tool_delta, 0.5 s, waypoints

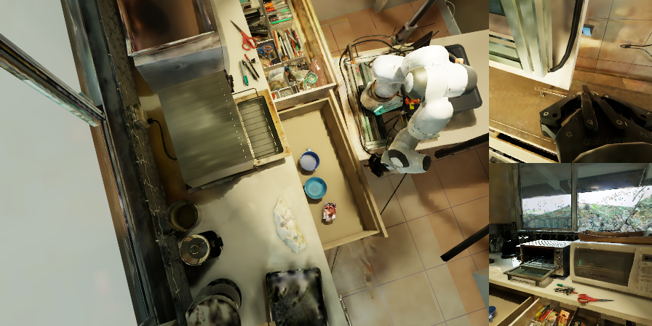R 644 1660 292, -40 91 14, 29 27 -92, 1. Camera 1773, 0 98 18, 100 0 0

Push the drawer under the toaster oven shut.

R439521545499499500499
